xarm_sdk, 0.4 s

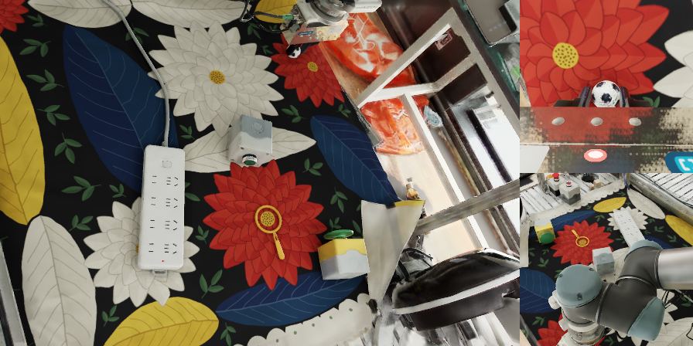R 310 301 23, -1 0 -100, 1 -100 0, 33. Camera 799 -376 760, -24 50 -83, 39 83 39
arm.set_servo_cartesian([310.2, 301.3, 23.1, -179.9, 0.4, 0.5])
arm.set_gripper_position(253)

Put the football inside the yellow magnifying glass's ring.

arm.set_servo_cartesian([333.8, 285.5, 57.2, -179.8, 0.2, 2.6])
arm.set_gripper_position(142)
